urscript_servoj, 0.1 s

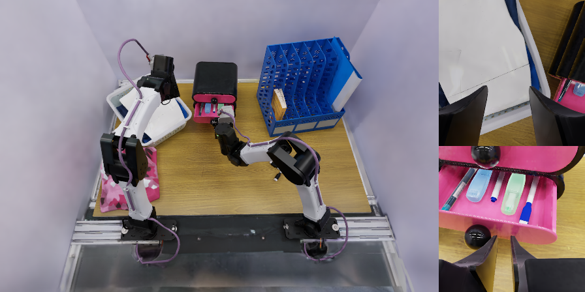R joints 48 121 65 40 39 10, 432 31 96, 97 14 -22, 14 -99 -1, 16. L joints -12 108 102 -41 -18 -21, 488 251 216, 69 19 -70, 29 -96 2, 52. Camera -170 42 962, 49 0 -87, -1 -100 0
servoj([0.8432, 2.1167, 1.1429, 0.7050, 0.6822, 0.1795]) # right
rq_move(206) # right
servoj([-0.2019, 1.8861, 1.7823, -0.7239, -0.3227, -0.3749]) # left
rq_move(98) # left

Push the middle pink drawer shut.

servoj([0.7639, 2.1841, 1.2757, 0.6405, 0.6131, 0.1393]) # right
rq_move(209) # right
rq_move(97) # left
